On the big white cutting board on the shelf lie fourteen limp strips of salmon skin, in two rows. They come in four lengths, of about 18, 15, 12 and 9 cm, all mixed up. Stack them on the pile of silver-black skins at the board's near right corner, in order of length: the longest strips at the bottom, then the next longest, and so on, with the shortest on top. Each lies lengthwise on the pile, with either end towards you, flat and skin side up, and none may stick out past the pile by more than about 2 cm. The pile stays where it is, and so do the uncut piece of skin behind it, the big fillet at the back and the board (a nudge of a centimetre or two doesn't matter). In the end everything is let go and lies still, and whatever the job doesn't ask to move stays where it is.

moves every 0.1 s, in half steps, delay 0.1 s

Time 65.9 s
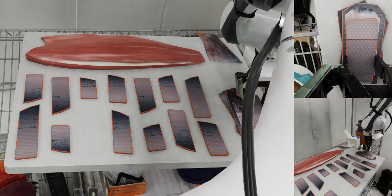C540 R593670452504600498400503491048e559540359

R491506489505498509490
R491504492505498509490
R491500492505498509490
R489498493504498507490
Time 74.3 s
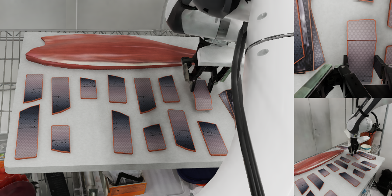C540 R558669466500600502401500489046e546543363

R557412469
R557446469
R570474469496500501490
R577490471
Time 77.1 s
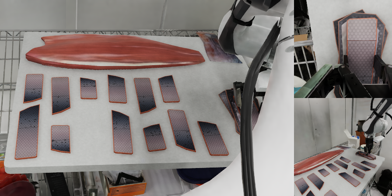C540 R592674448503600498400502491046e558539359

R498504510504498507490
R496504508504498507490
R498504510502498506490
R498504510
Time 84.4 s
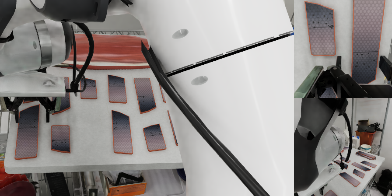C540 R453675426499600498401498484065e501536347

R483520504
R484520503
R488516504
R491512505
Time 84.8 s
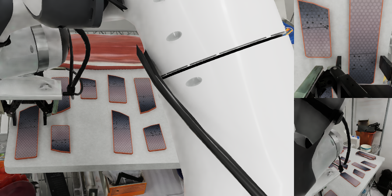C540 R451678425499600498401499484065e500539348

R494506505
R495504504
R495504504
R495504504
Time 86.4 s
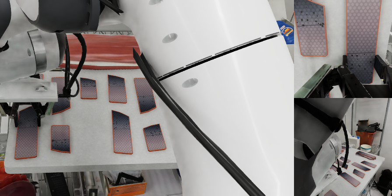C540 R450679426500600500401500484048e499540348

R500486500500500500460
R500470500
R500440500
R503412497
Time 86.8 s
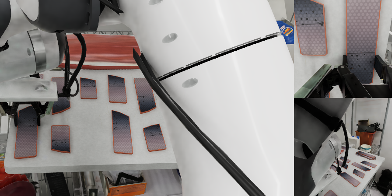C540 R449678427500600501401500484048e500539348

R513382494
R527364489
R558384486
R590414484495500497490
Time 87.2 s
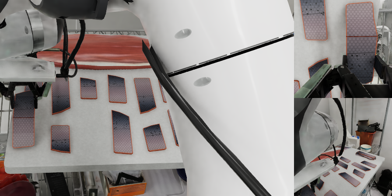C540 R448665430499600502401499484048e502534346

R597446480495500497490
R609472481493498498490
R610482480493498498490
R599484482
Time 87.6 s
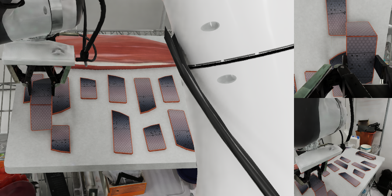C540 R462657432500600501401500486048e508526344

R598482484
R598480487
R590480486
R592480487
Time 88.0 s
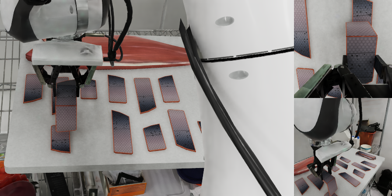C540 R474658433501600500401501486048e512524344

R595480487
R587480486500498503490
R591480488
R592480489
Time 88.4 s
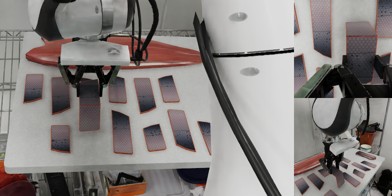C540 R487657435502600500401502487048e517522344

R584480489
R588480488
R589480489
R582480487499500506490
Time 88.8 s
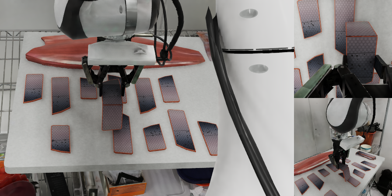C540 R500657437502600500401502487048e522521345

R584480489
R586480489
R577480486499500506490
R581480488499500506490
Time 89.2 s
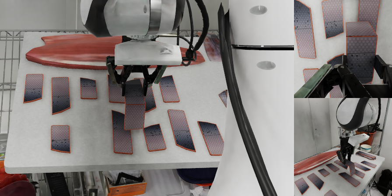C540 R513656438503600500401503487048e526520345

R582480490499500506490
R574482489499498506490
R579482490501498507490
R581482491501498507490
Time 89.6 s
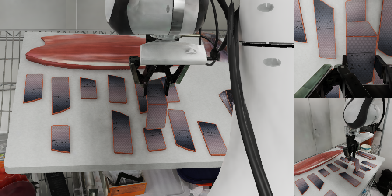C540 R526656440503600500401503488048e531519346

R575482491501500507490
R579480492501500507490
R581480495499500506490
R573480497499498506490
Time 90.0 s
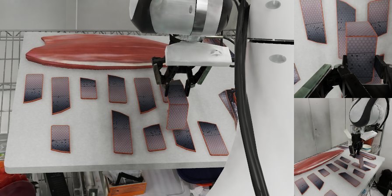C540 R541656441503600500401503489048e536519347

R575480501499498506490
R578482504501500507490
R569484503499500508490
R575486503498500507490
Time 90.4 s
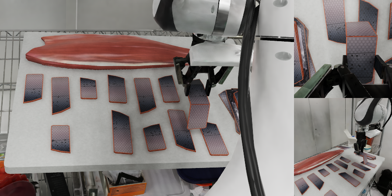C540 R552655442503600501401503489048e540519347

R579488505498498507490
R572492506497498505490
R576494508498498507490
R579498511496500508490
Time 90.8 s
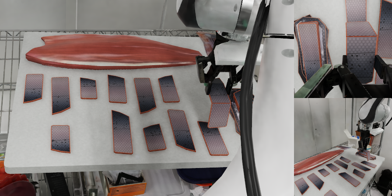C540 R564653443503600501401503490048e544520347

R572498509496500508490
R577498512498500507490
R580500512498498507490
R570500513498498507490
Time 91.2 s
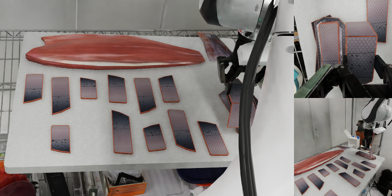C540 R579653445503600501400503491048e550523349

R573512513498498507490
R573526513498498507490
R556526511498498507490
R529534533498498507490
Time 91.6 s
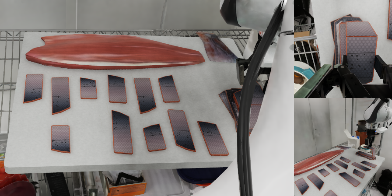C540 R591655446503600501400503491048e554527352

R506534555498498507490
R489544566498498507490
R483550565498498507490
R485552554498498507490
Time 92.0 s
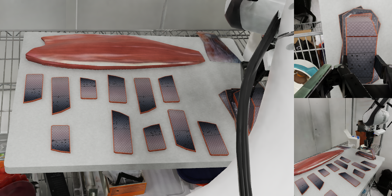C540 R593660452503600500401503490048e556533356

R489550540498500507490
R492544528499502506490
R492534519499502506490
R491526515501502507490
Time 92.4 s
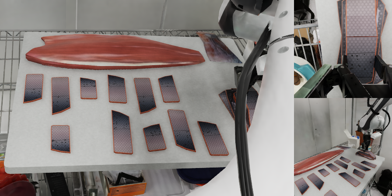C540 R592668457503600500401503489048e556541360

R491518515501502507490
R490516513501502507490
R492516512501502507490
R490516510501502507490
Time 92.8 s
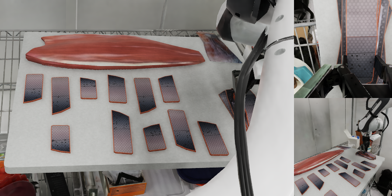C540 R592672458503600499401503489048e556545362

R492514509501502507490
R492508509501502507490
R491504508501502507490
R492500506501502507490
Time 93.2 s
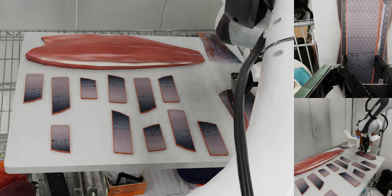C540 R592674458503600499401503489048e557547363

R491498505501504507490
R491496505501504507490
R494496502501502507490
R494498499
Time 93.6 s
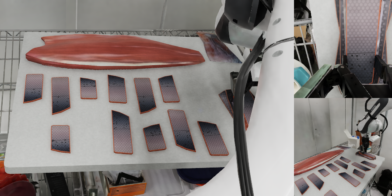C540 R591674459501600500400501490048e557547363

hold
hold
hold
hold
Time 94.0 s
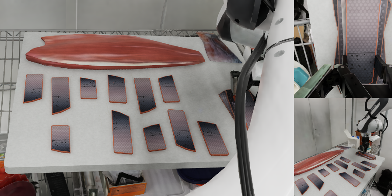C540 R591674459499600500400499491048e557547363

hold
hold
hold
R502500499499500498515
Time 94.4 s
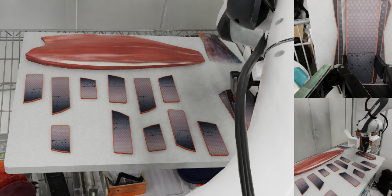C540 R591674459499600500400499490048e557547363

R502500499499500498515
R502488499499500498515
R500478500502500499510
R488464492
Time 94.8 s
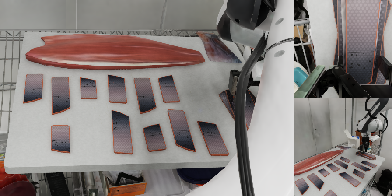C540 R591673459499600500400499490062e557547362

R475450479
R450456461
R428464440
R424476435499500498500
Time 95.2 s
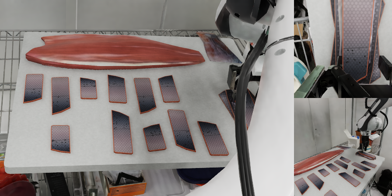C540 R588670459499600500401499489062e556544362

R419484429
R418488425
R429490429
R428490427503502497500
